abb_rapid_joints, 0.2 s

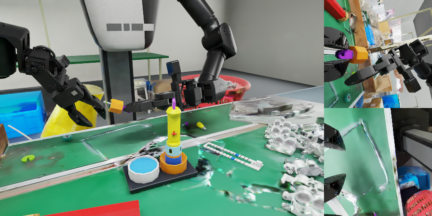R joints -4 -68 40 -114 38 -43 46, 175 -163 93, -18 51 -84, 29 84 45, 49. L joints -23 38 -76 -78 19 -43 -25, 252 -77 148, 0 -100 -5, -97 1 -23, 18. Camera 835 -222 366, -85 39 -34, 42 91 -2
T_ROB_R: MoveAbsJ [-4.3,-67.6,40.0,-114.3,37.7,-42.9,46.3], vmax, fine, tool0;
T_ROB_R: g_MoveTo 48.7;
T_ROB_L: MoveAbsJ [-23.3,38.4,-76.2,-78.0,18.8,-42.8,-24.8], vmax, fine, tool0;
T_ROB_L: g_MoveTo 17.9;

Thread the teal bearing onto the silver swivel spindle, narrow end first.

T_ROB_R: MoveAbsJ [-3.5,-68.4,40.5,-113.8,35.7,-41.2,48.2], vmax, fine, tool0;
T_ROB_R: g_MoveTo 48.8;
T_ROB_L: MoveAbsJ [-22.1,37.4,-75.9,-78.9,15.2,-42.0,-20.2], vmax, fine, tool0;
T_ROB_L: g_MoveTo 1.6;
